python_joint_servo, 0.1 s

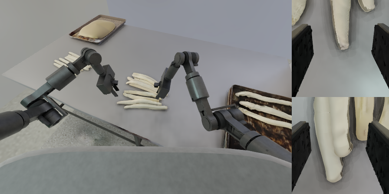R joints 151 -103 -96 -47 12 101 -60, 573 -65 136, 6 25 -97, 98 -22 0, 40. L joints -135 -84 138 -74 -46 91 45, 594 216 136, 0 -26 -97, -100 0 0, 41. Torso joints 428. Base. Camera 63 -2 808, 59 2 -81, 1 -100 -1
right.servo_j([2.627, -1.801, -1.676, -0.828, 0.216, 1.771, -1.046])
right.gripper.move(0.040)
left.servo_j([-2.348, -1.459, 2.407, -1.296, -0.809, 1.592, 0.784])
left.gripper.move(0.041)
torso.move(0.428)
base.move(0.000, 0.000, 0.000)

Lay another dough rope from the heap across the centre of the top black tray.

right.servo_j([2.623, -1.803, -1.679, -0.802, 0.215, 1.743, -1.050])
right.gripper.move(0.039)
left.servo_j([-2.338, -1.469, 2.413, -1.275, -0.797, 1.571, 0.792])
